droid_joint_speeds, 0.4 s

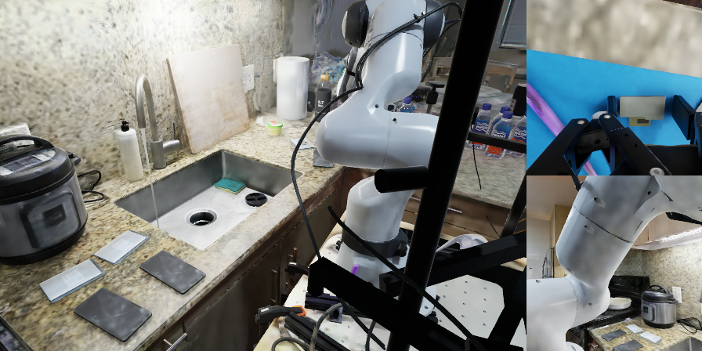R joints -76 42 0 -96 0 137 10, 157 -662 11, -1 0 -100, 100 7 -1, 56. Camera -89 639 577, 42 -78 -47, -88 -48 0

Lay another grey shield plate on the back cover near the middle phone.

[-0.02, -0.01, 0.01, -0.01, 0.02, -0.01, -0.03, 0.52]
